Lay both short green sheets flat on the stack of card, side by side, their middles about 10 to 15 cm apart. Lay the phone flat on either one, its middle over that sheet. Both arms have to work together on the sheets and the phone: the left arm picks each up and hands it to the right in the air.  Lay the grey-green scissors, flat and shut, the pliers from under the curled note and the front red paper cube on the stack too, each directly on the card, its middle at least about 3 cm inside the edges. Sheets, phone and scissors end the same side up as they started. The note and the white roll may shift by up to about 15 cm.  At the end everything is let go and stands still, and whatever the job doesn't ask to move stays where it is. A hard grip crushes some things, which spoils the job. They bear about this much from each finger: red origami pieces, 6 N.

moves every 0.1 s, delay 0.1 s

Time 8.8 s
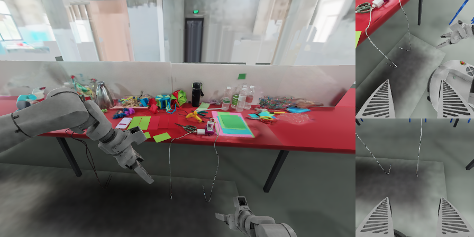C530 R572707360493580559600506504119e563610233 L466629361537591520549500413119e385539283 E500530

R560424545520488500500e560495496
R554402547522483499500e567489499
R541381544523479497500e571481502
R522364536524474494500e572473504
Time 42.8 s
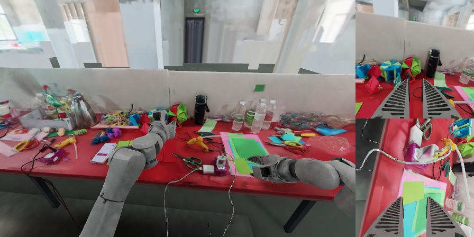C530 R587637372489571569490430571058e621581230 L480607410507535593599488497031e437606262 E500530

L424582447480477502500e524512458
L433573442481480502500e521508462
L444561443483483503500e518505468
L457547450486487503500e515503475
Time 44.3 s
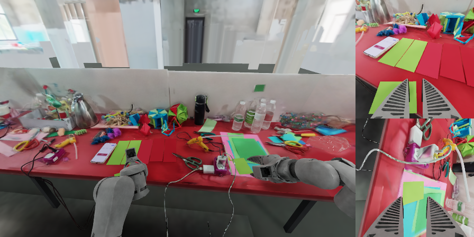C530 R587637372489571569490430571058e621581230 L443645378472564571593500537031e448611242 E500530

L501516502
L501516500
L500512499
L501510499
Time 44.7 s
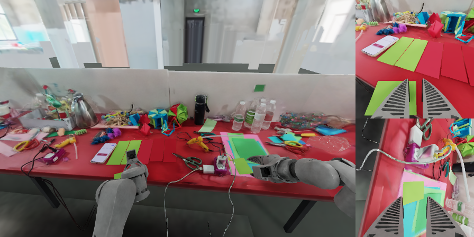C530 R587637372489571569490430571058e621581230 L443648379472564572593499537031e447611241 E500530

L501509499
L501508499499500500469
L501506499499500500469
L501505499499500500488
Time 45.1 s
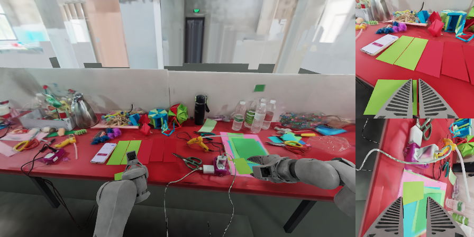C530 R587637372489571569490430571058e621581230 L443650379472564571593499537007e447611241 E500530

L500505499500500500494
L500505499500500500494
L500504499499500500494
L501496500500501501494
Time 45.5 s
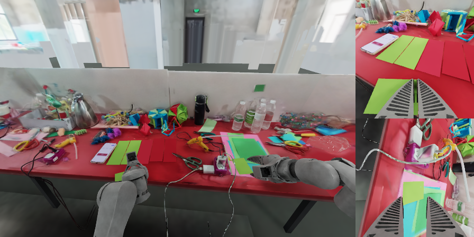C530 R587637372489571569490430571058e621581230 L443651379472564571593499538007e447611241 E500530

L501489500501502501494
L500484500502502501494
L500480501503502500494
L501481501503502500494
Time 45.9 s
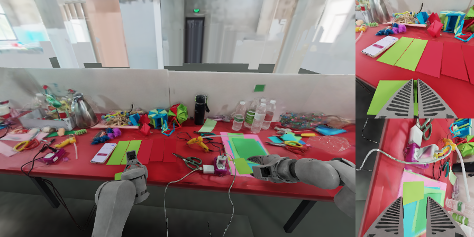C530 R587637372489571569490430571058e621581230 L443647379472563573593501536007e446611241 E500530

L501481501503502500494
L501481501503502500494
L501482501503502500494
L501482501503502500494
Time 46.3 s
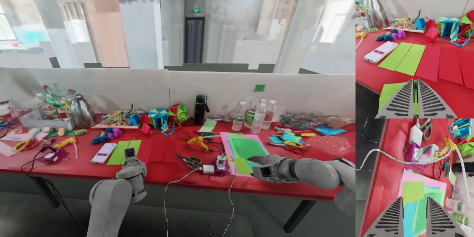C530 R587637372489571569490430571058e621581230 L443641379473560575594500533007e445611240 E500530

L501482500504503500494
L501481500504503500494
L500481500504503500494
L501481501504503500494
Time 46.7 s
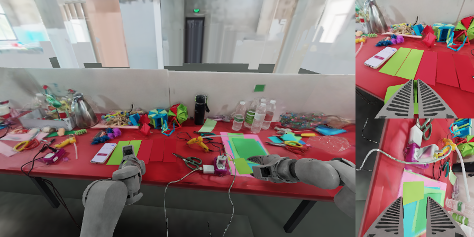C530 R587637372489571569490430571058e621581230 L443635379476557578595500530007e442611239 E500530

L500481500504503501494
L501481500505503501494
L501482500504503500494
L501482500504503500494
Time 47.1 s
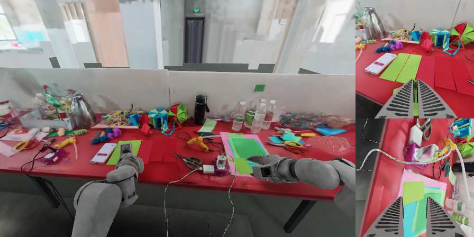C530 R587637372489571569490430571058e621581230 L443629379478553582596500526007e439610237 E500530

L501481500504504501494
L501481500504504501494
L501480501505503500494
L501480500505503500494e483496496
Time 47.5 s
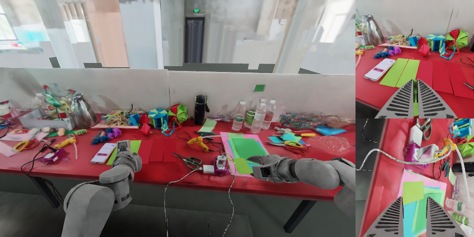C530 R587637372489571569490430571058e621581230 L443624379481549585598500522007e434609236 E500530

L501479500505503501494e481495496
L499479500504503501494
L501481500504503500494
L502487500503502500494
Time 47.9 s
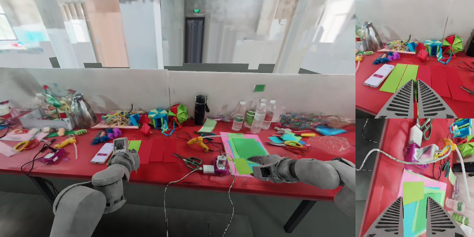C530 R587637372489571569490430571058e621581230 L443618379484545588598500518007e430608234 E500530

L502493500
L502494500
L502494500
L502494500
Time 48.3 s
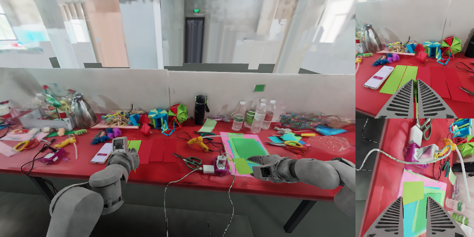C530 R587637372489571569490430571058e621581230 L443617379484545588598500518007e429608234 E500530

L502494500
L502496500
L501498500
hold
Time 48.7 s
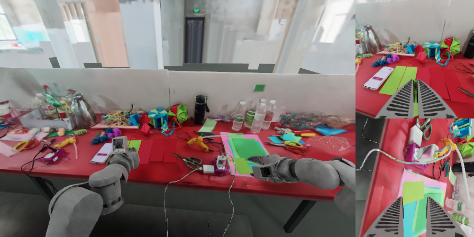C530 R587637372489571569490430571058e621581230 L443616379484544589598500517007e429608234 E500530

hold
hold
hold
L504498503500501500495e500500503
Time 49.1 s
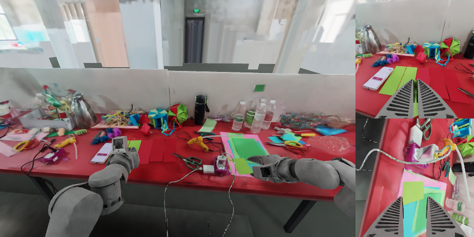C530 R587637372489571569490430571058e621581230 L443616379485544589598500517007e428608234 E500530

L517494511502504498495e499500508
L535488521505509496495e497500515
L553484530507513494495e495499522
L567477534508516493495e495498530
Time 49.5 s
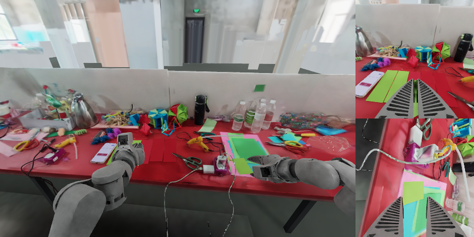C530 R587637372489571569490430571058e621581230 L457611386498538592600493505007e427607239 E500530

L580469536510519492495e494497537
L590461534512522492495e493494541
L596456528513524492495e491491545
L599452520514526493495e490487548
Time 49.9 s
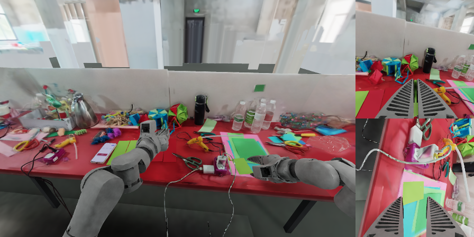C530 R587637372489571569490430571058e621581230 L495595398532521592594482472007e425605253 E500530

L597451510514528494495e490483550
L592452500515529495495e490479550
L583456490516529497495e490475550
L571462483516528499495e489471549
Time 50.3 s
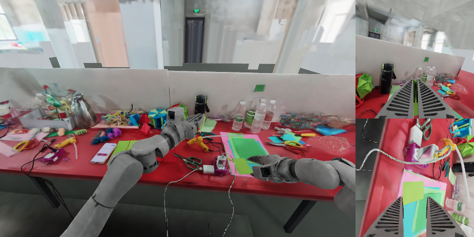C530 R587637372489571569490430571058e621581230 L536576395569499572571485431006e421598272 E500530

L557469479515527501495e489467547
L542476476516525502495e489463544
L527484476516524504495e489461540
L511491478516522506495e489459536
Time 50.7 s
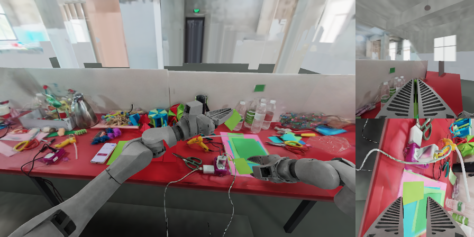C530 R587637372489571569490430571058e621581230 L558567381592489538538503408006e417585288 E500530

L497497481516520507495e489458532
L485503485516518508495e490458527
L475506491516516509495e490459523
L467508495515513510495e490461519
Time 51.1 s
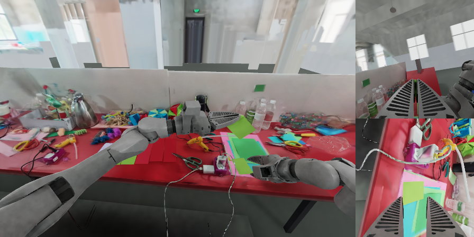C530 R587637372489571569490430571058e621581230 L556569369600494507508526404006e414570299 E500530

L462509498514511510495e490463515
L459511500513509510495e491466512
L459510504512507510495e493470509
L462508506510506509495e494474507
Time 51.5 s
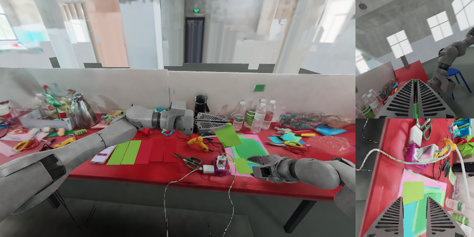C530 R587637372489571569490430571058e621581230 L540574365599509489486543411006e410557305 E500530

L467507506508504507495e496479505
L474505507506502505495e497484503
L483503507503501503495e498490502
L492501506e500495501
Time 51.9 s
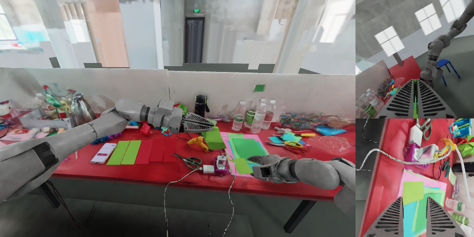C530 R587637372489571569490430571058e621581230 L532576366598516486480548415006e409551306 E500530

L497501505
L498501504
L498501504
L498501504
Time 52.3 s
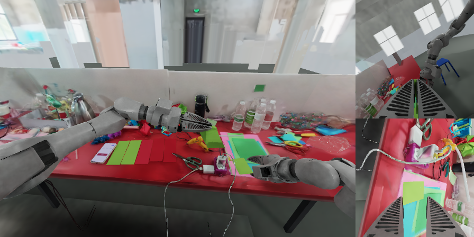C530 R587637372489571569490430571058e621581230 L531576366598516486480548415006e409551306 E500530

L498501504
L499501503
hold
hold
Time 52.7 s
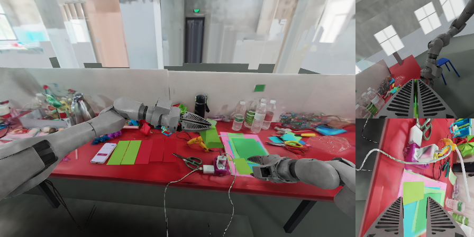C530 R587637372489571569490430571058e621581230 L531576367598516486480548414006e409551306 E500530

hold
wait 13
R499497501e501499502
R496487505500500502500e504496507
R491472509499499504500e507491515
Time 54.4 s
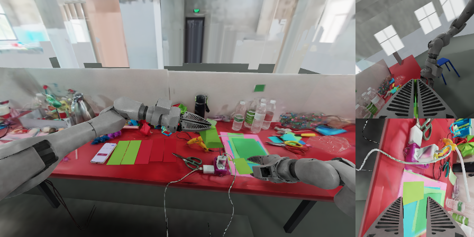C530 R586635372488572568491431572058e622579233 L531576367598516486480548414005e409551306 E500530

R487456513499497506500e511487523
R480445513499496507500e513482527
R473439509498494507500e513478529
R469434505498492507500e513474529
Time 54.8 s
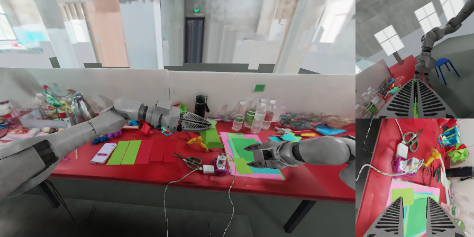C530 R578618375477573565495433574058e625574240 L531576367598516486480548414005e409551306 E500530

R469432500499492506500e512472527
R468436494499491505500e510473522
R471446490499492504500e507476518
R477457490500493502500e505480513
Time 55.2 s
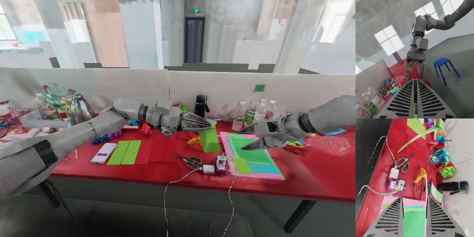C530 R566594372464572559493435575058e629565249 L531576367598516486480548414003e409551306 E500530

R485473492500495501500e503487508
R493488497e501494504
R498495500
R499497500
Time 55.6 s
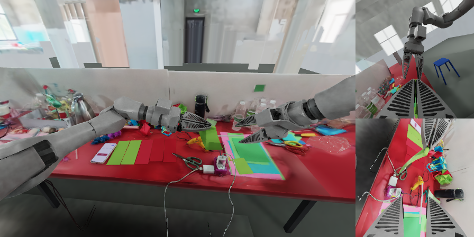C530 R562588370461572557491435575058e630561251 L531576367598516486480548414003e409551306 E500530

R499498500
R499498500
R499498500
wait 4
R495503499498500505500e498506500
R481511497494499517500e493521499
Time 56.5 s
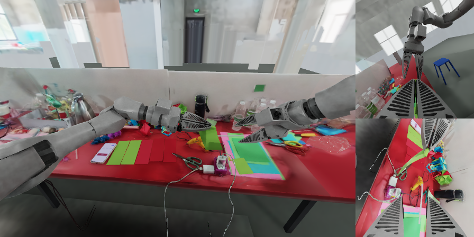C530 R561587370459571557492435576058e629564251 L531576367598516486480548414003e409551306 E500530

R464515496489497530500e485538500
R453505498489496538500e478546503
R454490503492497537500e475543505
R468488504496498527500e481530504
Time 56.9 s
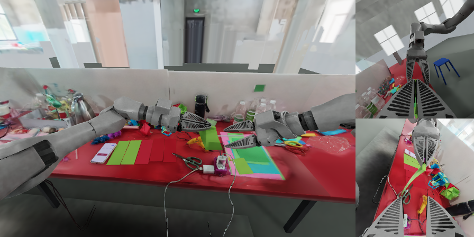C530 R543590368424549543517450585058e623576252 L531576367598516486480548414003e409551306 E500530

R486493504499499512500e491513502
R496499501
hold
R498501499
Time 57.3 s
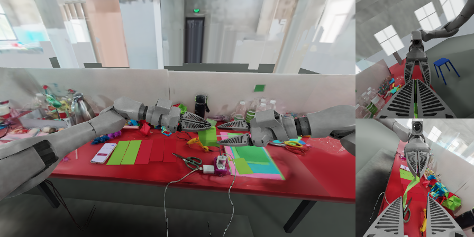C530 R541589369421544543519452585058e621580253 L531576367598516486480548414003e409551306 E500530

R498501499
R499502500
R499502499
hold
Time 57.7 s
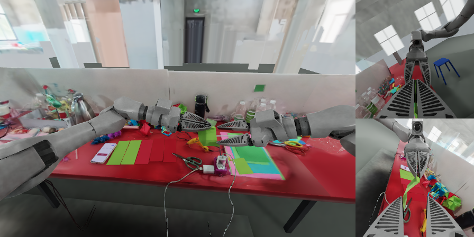C530 R541589369421544543519452585058e621580253 L531576367598516486480548414003e409551306 E500530

hold
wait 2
R500500500500500500460
R500500500500500500460
R500500500500500500460
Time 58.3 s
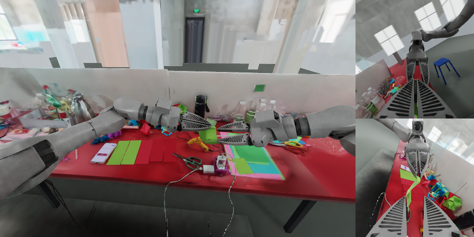C530 R541589369421544542519452586011e621580253 L531575367598516487481548415000e409550306 E500530

R500499501500500500484 L500502499
R500499501500500500494 L500503499
R500499501500500500494 L500503499
R500499500500500500494 L500503499
